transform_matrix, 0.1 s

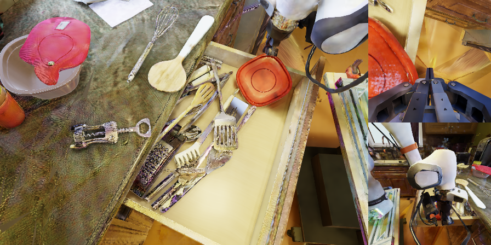R 354 -295 -77, -3 -25 -97, -12 -96 25, 0. Camera 593 288 514, 3 -45 -89, -100 -7 0
matrix: 0.993 -0.117 -0.027 0.354 -0.120 -0.961 -0.249 -0.295 0.003 0.251 -0.968 -0.077; gripper: 0.000

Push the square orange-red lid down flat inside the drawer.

matrix: 0.992 -0.120 -0.036 0.354 -0.125 -0.959 -0.253 -0.272 -0.004 0.256 -0.967 -0.076
